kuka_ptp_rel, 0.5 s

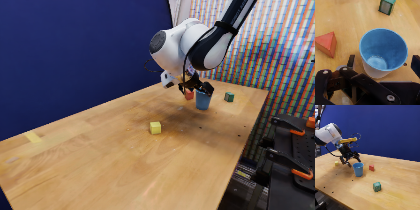R joints 12 32 -1 -117 -52 114 -33, 506 -71 80, -15 -77 -62, -99 17 3, 88. Camera 242 600 330, 54 -73 -41, -79 -61 3

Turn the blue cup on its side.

PTP_REL {A1 -0.60, A2 1.36, A3 -0.75, A4 -0.14, A5 -1.03, A6 1.73, A7 0.79}
